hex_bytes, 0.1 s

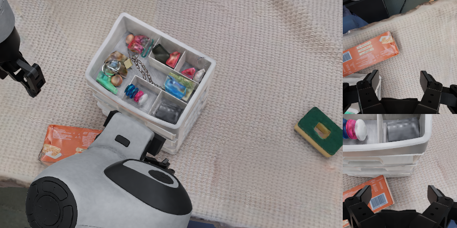R -52 683 156, 23 89 39, 86 1 -51, 85. L -275 601 268, -6 99 -11, -86 1 51, 62. Camera 854, 0 95 32, 100 0 0

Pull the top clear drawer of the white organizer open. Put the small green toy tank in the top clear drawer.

done
